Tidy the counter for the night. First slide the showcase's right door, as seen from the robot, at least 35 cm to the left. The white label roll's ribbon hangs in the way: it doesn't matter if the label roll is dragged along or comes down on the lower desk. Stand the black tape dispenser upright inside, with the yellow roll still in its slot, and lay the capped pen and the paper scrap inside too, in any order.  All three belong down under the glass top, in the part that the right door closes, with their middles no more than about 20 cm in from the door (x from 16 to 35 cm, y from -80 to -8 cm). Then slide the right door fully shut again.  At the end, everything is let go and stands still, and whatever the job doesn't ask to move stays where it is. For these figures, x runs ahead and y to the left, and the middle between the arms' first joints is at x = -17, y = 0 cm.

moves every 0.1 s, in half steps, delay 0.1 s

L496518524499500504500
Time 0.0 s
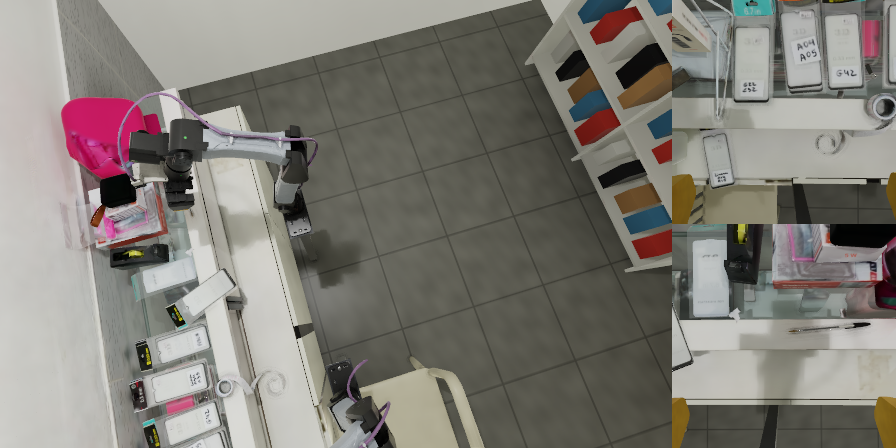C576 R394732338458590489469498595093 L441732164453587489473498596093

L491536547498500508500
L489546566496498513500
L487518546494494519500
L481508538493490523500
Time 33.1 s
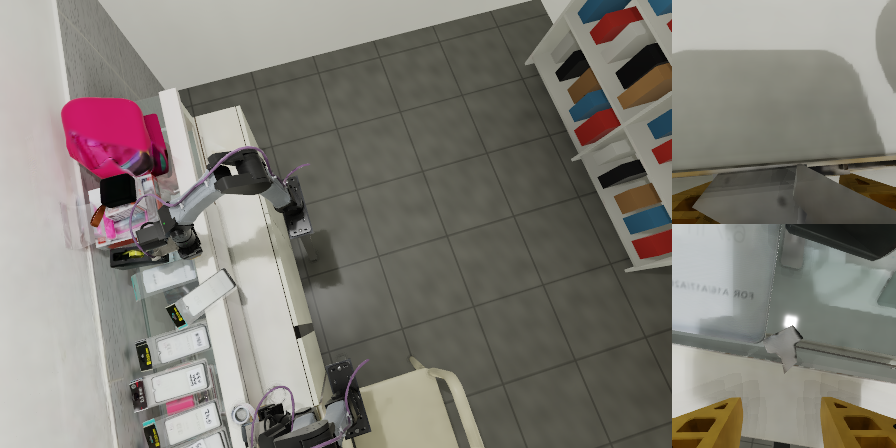C576 R384794309486599492451500587036 L438817175429570490483496598044

R475494481498490506500 L500492487494492498500
R476494482498492506500 L500492487494492498500
R476496482498492506500 L500492487494492498500
R476496482498492506500 L500492487494494498500
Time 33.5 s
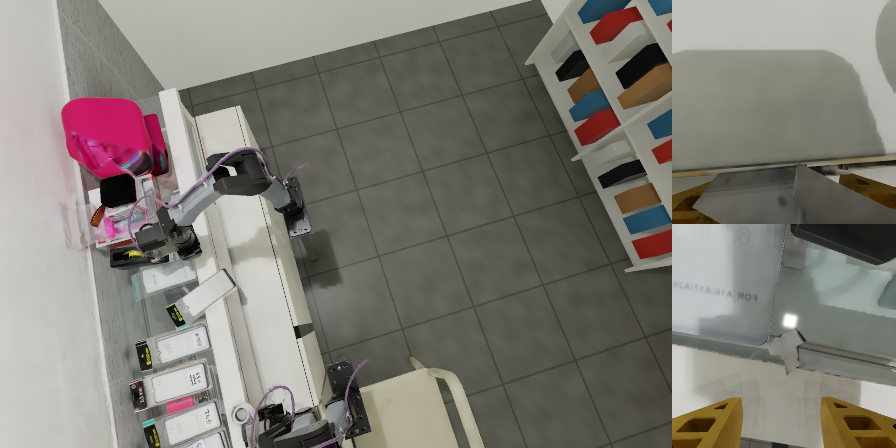C576 R384794309486599492450500587036 L438817175429570490483496598044

R478496484498492506500 L500492487494492498500
R485496489499494504500 L502492488494494498500
R492498493 L500492487494492498500
R495498496 L500492487494492498500
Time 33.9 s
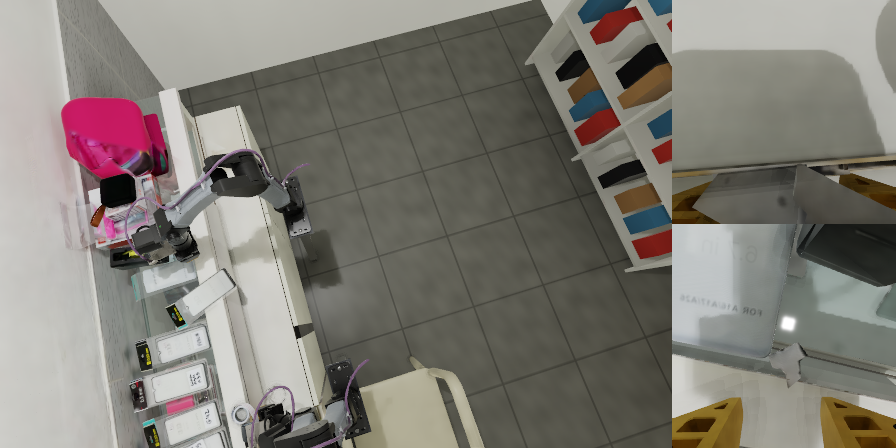C576 R382793307485599491447499585036 L438817175429570490483496598044

L500492487494492498500
L500492487494492498500
L500492487494492498500
R489514496494492500500 L500492487494492498500
R481526494490484499500 L500492487494492498500
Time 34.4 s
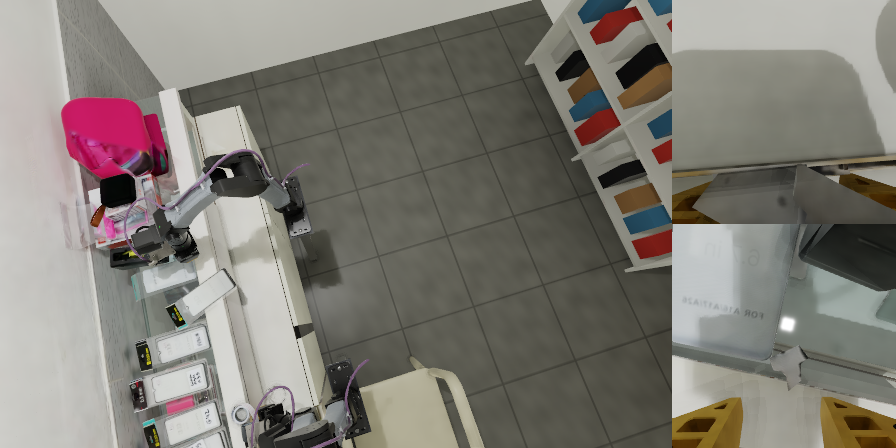C576 R382794307485599492446499584036 L438817175429570490483496598044

R475534494488480498500 L500492487494492498500
R477524494487484500500 L500492487494492498500
R480516496487492502500 L500492487494492498500
R485510493488496505500 L500492487494494498500
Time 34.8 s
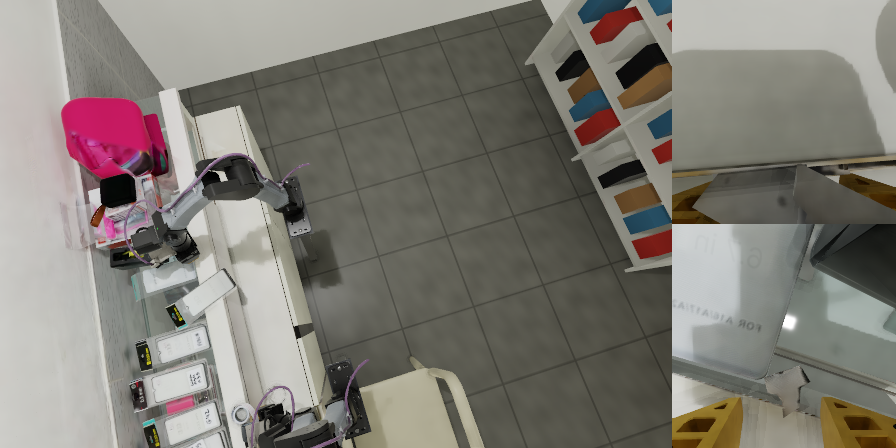C576 R379799307488599489439502579036 L438817175429570490483496598044

R490514492491498503500 L500492487494492498500
R494518498494500500500 L500492487494492498500
R502522501494500498500 L500492487494492498500
R506526502495502496500 L502492488494492498500
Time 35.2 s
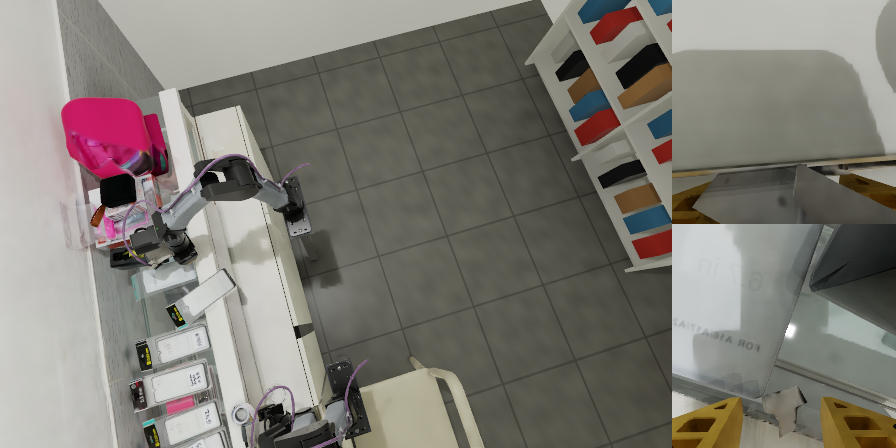C576 R377800305486598487438502578036 L438817175429570490483496598044

R505526504495502496500 L500492487494492498500
R509528505495502496500 L500492487494492498500
R513526506496502494500 L500492487494494498500
R513520506496502494500 L502492488494494498500
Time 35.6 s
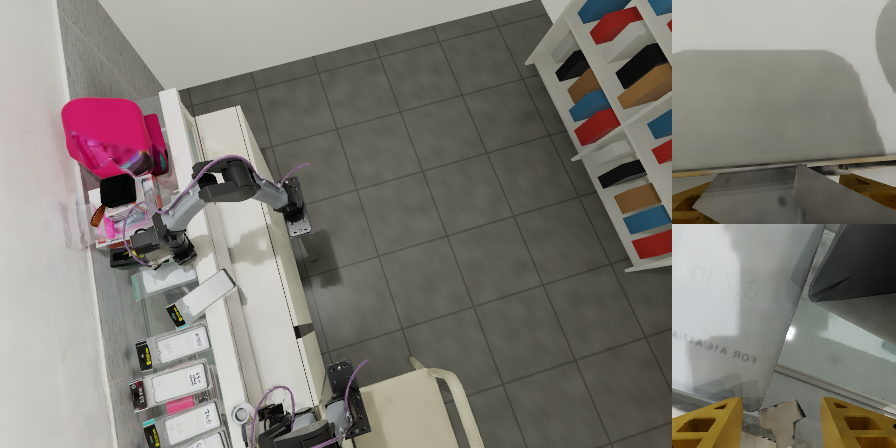C576 R377802305485598487438501578036 L438817175429570490483496598044

R511516506496502494500 L502492488494492498500
R511516506496502494500 L502492488494492498500
R511514506496502494500 L502492488494492498500
R511512506495502496500 L500492487494492498500
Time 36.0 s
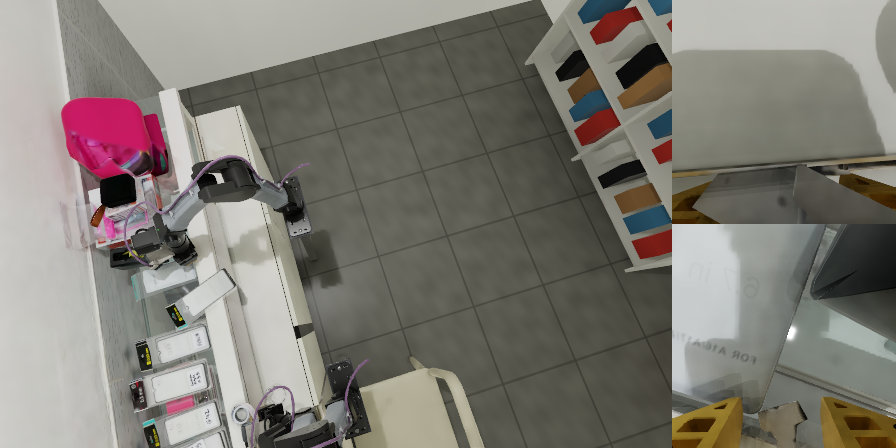C576 R377803305486598486438503578036 L438817175429570490483496598044

R507508504 L500492487494492498500
R504504501 L500492487494492498500
R504504501 L500492487494494498500
R504504501 L502492488494494498500
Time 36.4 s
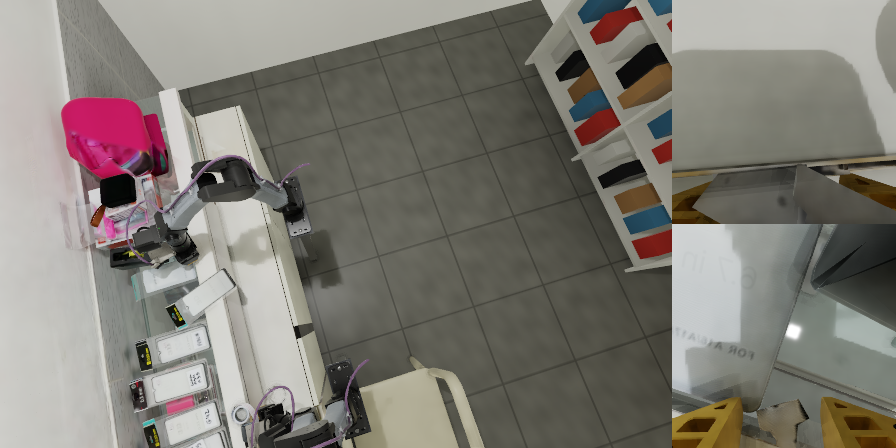C576 R378803306487598484439504579036 L438817175429570490483496598044

R504504501 L502492488494492498500
R504504501500500500495 L500492487494492498500
R504504501500500500495 L500492487494492498500
R504504501500500500494 L500492487494494498500
R506504502503500499494 L502492488494492498500
R508504502503500499494 L502492488494494498500
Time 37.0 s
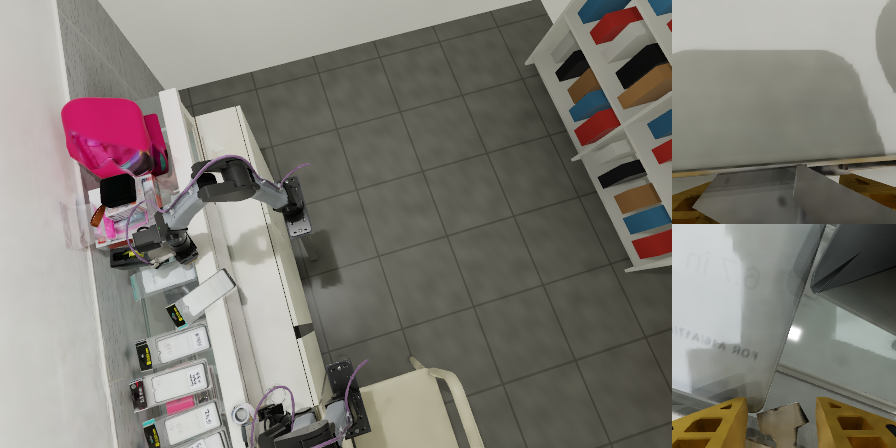C576 R377803305486598483438505579028 L438817175429570490483496598044

R507504504503500497494 L500492487494492498500
R507502504503500497494 L500492487494492498500
R508504507505500497494 L500492487494494498500
R506504506505500497494 L502492488494494498500
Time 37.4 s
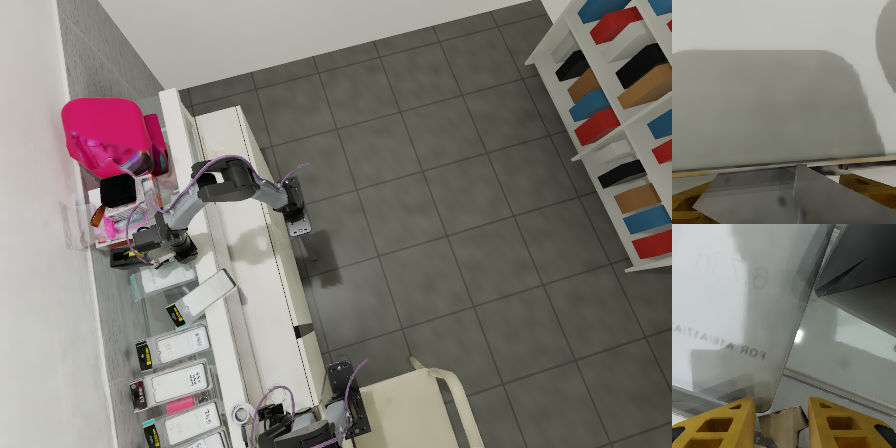C576 R377803305486597482438506578020 L438817175429570490483496598044

R506502506505500497494 L500492487494492498500
R506502508505500497494 L502492488494492498500
R506502508504500499494 L500492487494492498500
R503502509506500500495 L500492487494492498500
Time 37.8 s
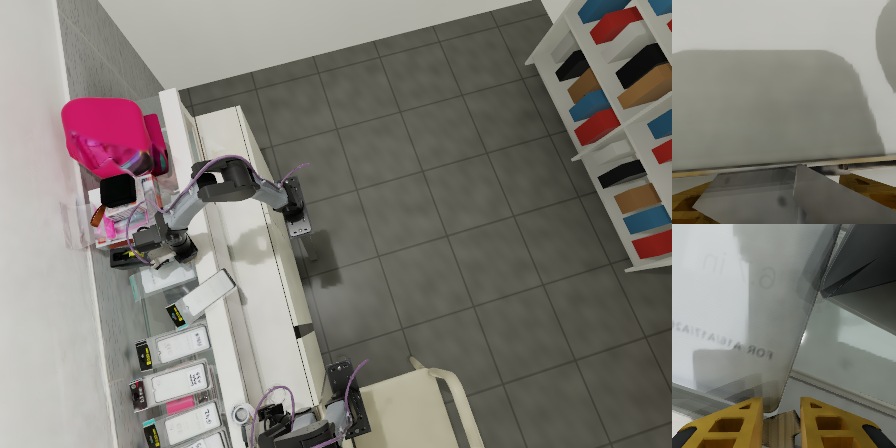C576 R378803304487597481438507578013 L438817175429570490483496598044

R503502509506502500495 L500492487494494498500
R503502509506502500495 L500492487494492498500
R503504511506502500495 L500492487494492498500
R503504511506502500500 L500492487494492498500
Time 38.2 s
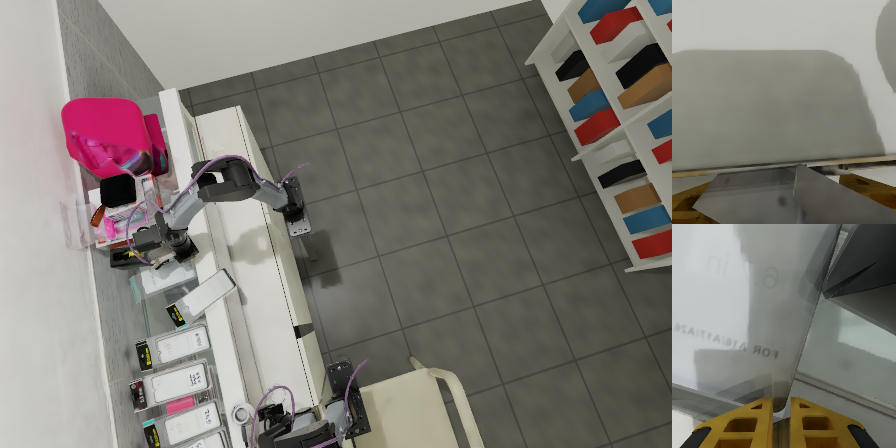C576 R377803304486597481438506578000 L438817175429570490483496598044

R506504508 L500492487494492498500
R506504508 L500492487494494498500
R506504508 L500492487494492498500
R506488508 L500492487494492498500
R508472509 L502492488494494498500
R518446521 L500492487494492498500
R530420531 L500492487494494498500
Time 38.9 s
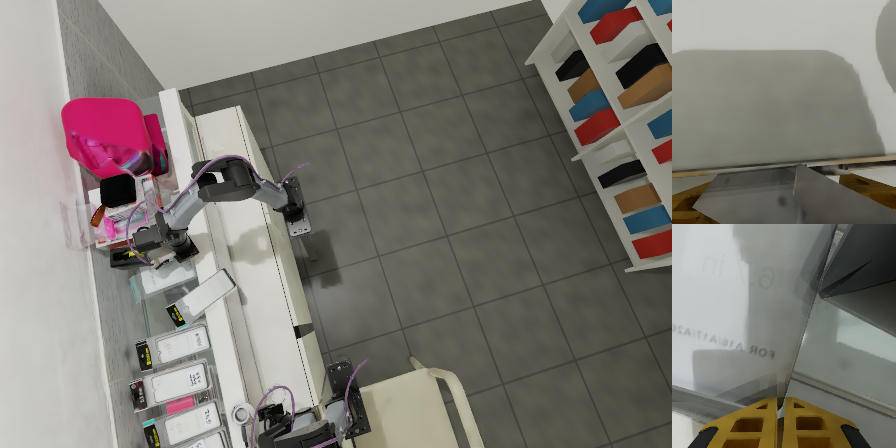C576 R378803305487598482438506578000 L438817175429570490483496598044

R523424526 L500492487494492498500
R509438518 L500492487494492498500
R501462509 L500492487494492498500
R498474506 L500492487494492498500
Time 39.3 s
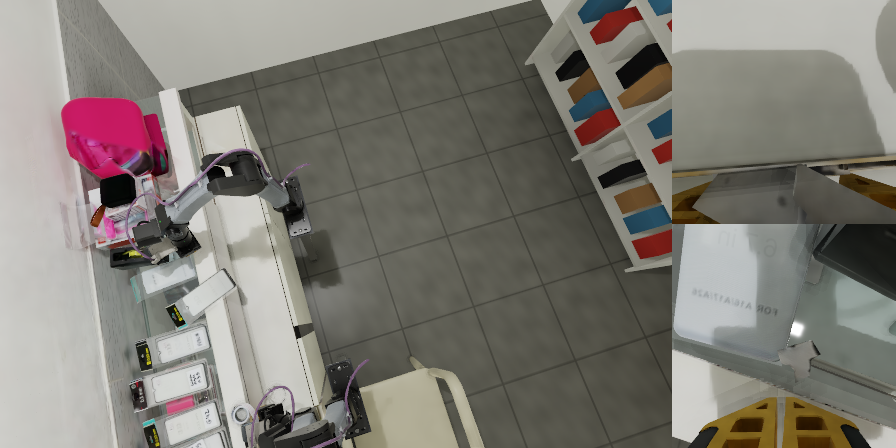C576 R382797308489598483439506579000 L438817175429570490483496598044

R494472504 L500492487494492498500
R491472503500500506500 L502492488494492498500
R487474500499500508500 L502492488494492498500
R486478498498500506500 L500492487494494498500
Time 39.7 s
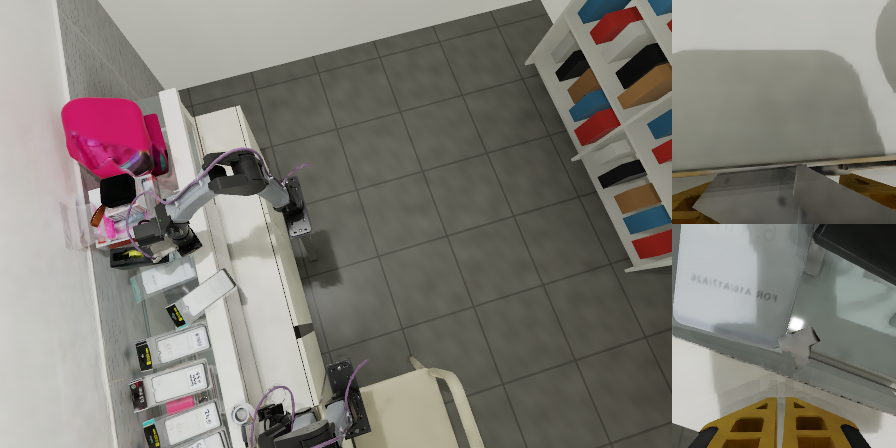C576 R383795309489598484439505579000 L438817175429570490483496598044

R487486496 L500492487494494498500
R492494498 L502492488494494498500
L500492487494492498500
L502492488494492498500
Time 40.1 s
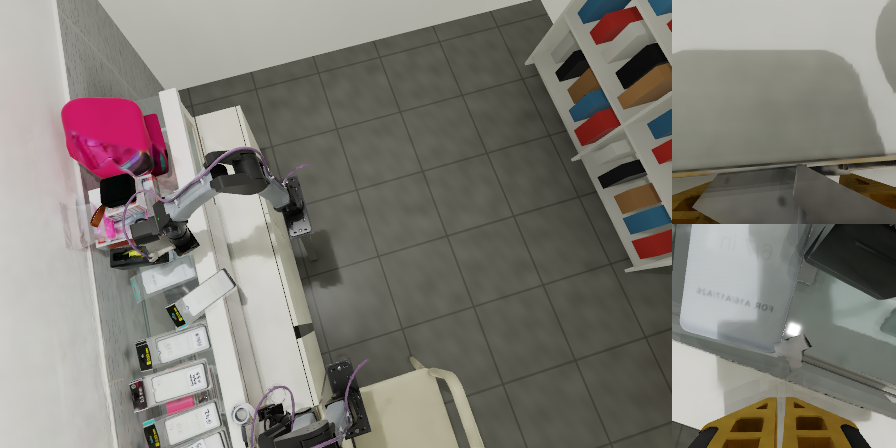C576 R381793309487598484439505579000 L438817175429570490483496598044

L500492487494492498500
R491512495494488504516 L502492488494492498500
R480522489491476508516 L502492488494492498500
R473534487486468510527 L500492487494492498500
R471542478484464510517 L502492488494494498500
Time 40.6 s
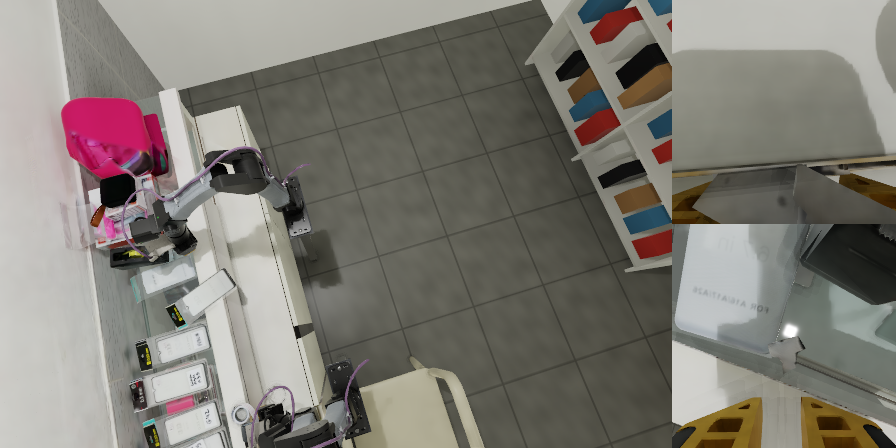C576 R379793309484597482433503574023 L438817175429570490483496598044

R480546477485468506509 L502492488494492498500
R492552479489478501500 L500492487494494498500
R500550481490486499500 L500492487494492498500
R505550485493492496500 L500492487494492498500
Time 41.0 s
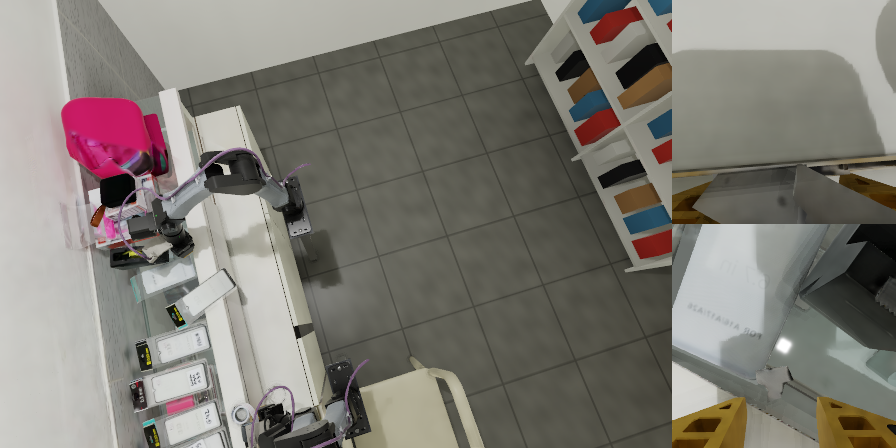C576 R375795308482596476425502566032 L438817175429570490483496598044

R506548487494494494500 L500492487494492498500
R506548489494496494500 L500492487494494498500
R508550490494496494500 L502492488494492498500
R509550490494498494500 L500492487494492498500
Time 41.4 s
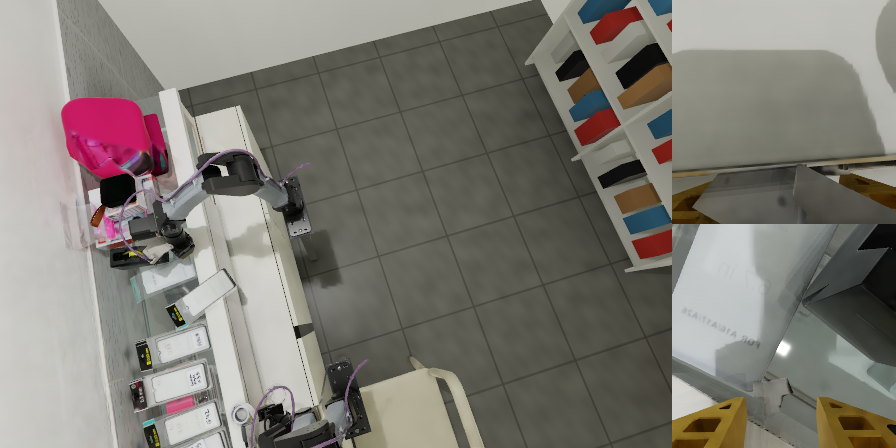C576 R375798307482595476424502565032 L438817175429570490483496598044

R511550491496498494500 L500492487494494498500
R511542491496498494500 L500492487494494498500
R509538492496498494500 L500492487494494498500
R509536492496498494500 L502492488494492498500
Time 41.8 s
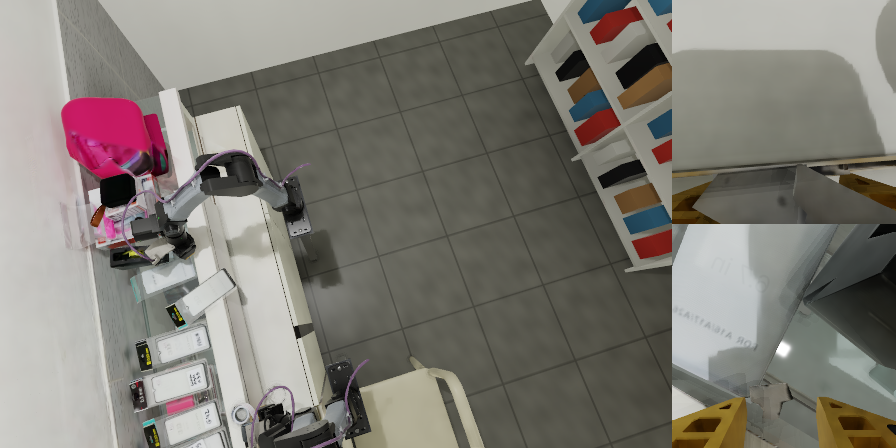C576 R375799307482595476424502565032 L438817175429570490483496598044

R511536491496498492500 L500492487494492498500
R513536492496498492500 L500492487494492498500
R513536492496498492500 L500492487494492498500
R513530494496498492500 L500492487494494498500
